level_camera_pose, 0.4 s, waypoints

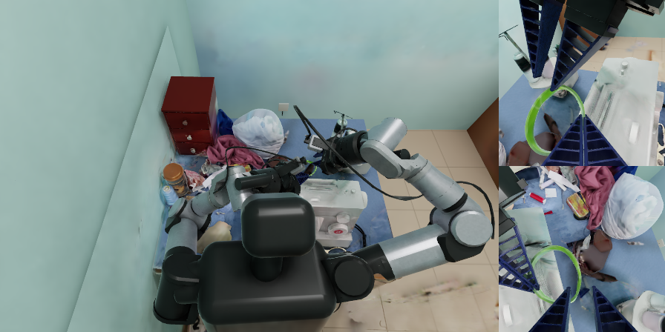R 212 793 549, -46 80 39, 30 -27 92, 25. L 188 827 504, 83 39 39, 36 16 -92, 3. Camera 1179, -1 83 55, 100 1 0
R553698387454580539530473592025 L547707376583539539536516408003

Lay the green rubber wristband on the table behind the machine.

R549704389454581537529474592000 L547707376583539539536516408000
